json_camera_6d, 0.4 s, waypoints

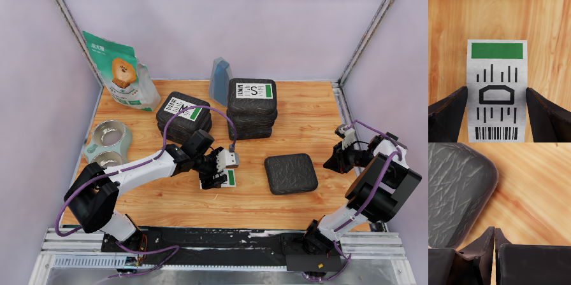R 418 79 963, -57 -5 82, 77 -37 51, 0. L 16 121 928, 69 33 65, 7 85 -52, 69. Camera 947, -1 -51 -86
{"right": {"position": [0.418, 0.079, 0.963], "rotation": [-0.276, -0.928, -0.249, 0.774, -0.369, 0.514], "gripper": 0.000}, "left": {"position": [0.016, 0.121, 0.928], "rotation": [0.723, -0.404, -0.561, 0.074, 0.852, -0.518], "gripper": 0.069}}

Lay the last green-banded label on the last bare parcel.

{"right": {"position": [0.418, 0.079, 0.963], "rotation": [-0.277, -0.928, -0.248, 0.775, -0.368, 0.514], "gripper": 0.000}, "left": {"position": [0.186, 0.077, 0.910], "rotation": [0.711, -0.376, -0.595, 0.129, 0.900, -0.416], "gripper": 0.050}}
